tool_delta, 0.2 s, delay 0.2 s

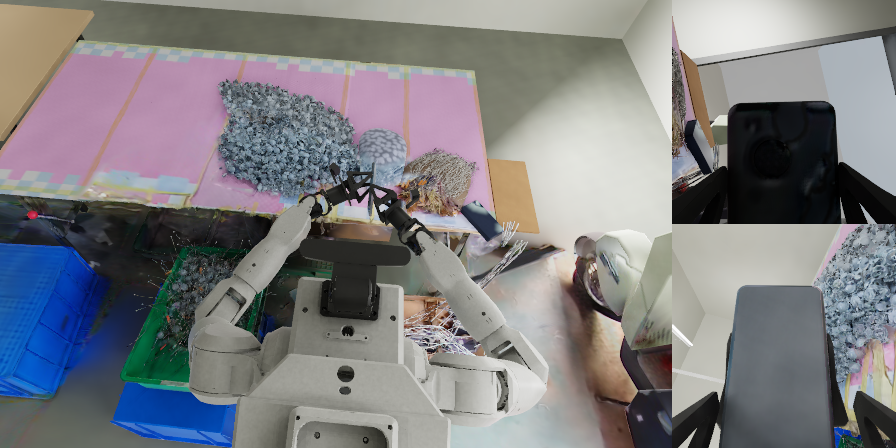R 148 1037 773, -61 -3 79, 18 97 18, 89. L 133 1027 819, 91 -25 34, -18 -96 -21, 70. Camera 1214, 2 84 54, 100 -2 0

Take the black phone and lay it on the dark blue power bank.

R504496511501501499460 L500500500500500500459
